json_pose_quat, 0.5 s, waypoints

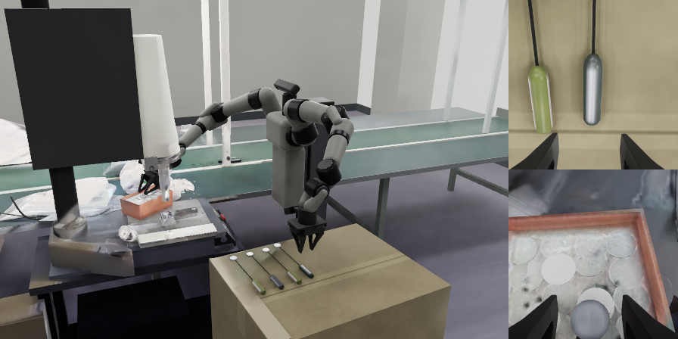R 647 -137 121, 71 40 -58, 48 -88 -1, 38. L 261 627 174, 0 0 -100, -100 -8 0, 37. Base. Camera 840 1690 867, -34 -88 -34, -93 36 0
{"right": {"position": [0.647, -0.137, 0.121], "rotation": [0.118, -0.862, -0.220, -0.441], "gripper": 0.038}, "left": {"position": [0.261, 0.627, 0.174], "rotation": [0.001, -0.734, 0.679, -0.002], "gripper": 0.037}, "base": [0.000, 0.000, 0.000]}

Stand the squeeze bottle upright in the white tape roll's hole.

{"right": {"position": [0.578, -0.230, 0.209], "rotation": [0.068, -0.937, -0.185, -0.290], "gripper": 0.039}, "left": {"rotation": [0.000, -0.734, 0.679, -0.002], "gripper": 0.039}}
